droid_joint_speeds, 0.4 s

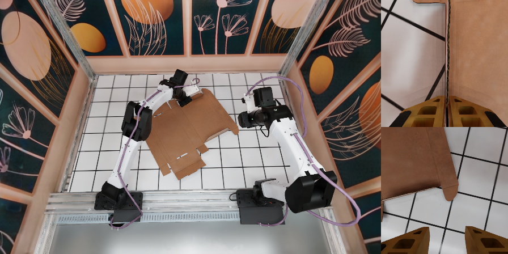R joints 11 70 63 -54 -3 -4, 295 -248 197, 47 13 -87, 25 -97 -1, 30. L joints -27 145 124 -40 9 34, 523 3 37, 34 -36 -87, -87 -47 -15, 2. Camera -167 2 965, 49 -1 -87, -2 -100 0

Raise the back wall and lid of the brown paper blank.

[0.00, 0.00, 0.00, 0.00, 0.00, 0.00, 0.67, 0.03, -0.01, -0.02, 0.01, -0.12, -0.20, 1.00]
